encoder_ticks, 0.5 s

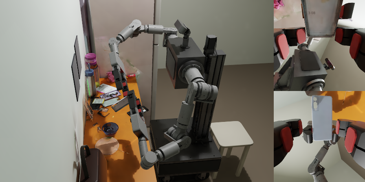R joints 6 89 145 49 14 52 14, 442 206 337, -11 90 -42, -35 -43 -83, 106. L joints -104 -73 67 -71 -123 111 -32, 375 240 321, 6 -93 36, 31 36 88, 63. Camera 493 1561 1273, -8 -82 -56, -99 10 0
2111,3058,3698,2601,2204,2638,2212,106,860,1223,2806,1238,653,3316,1680,63

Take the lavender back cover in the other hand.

2111,3058,3698,2601,2204,2638,2212,106,860,1214,2803,1252,645,3317,1687,52
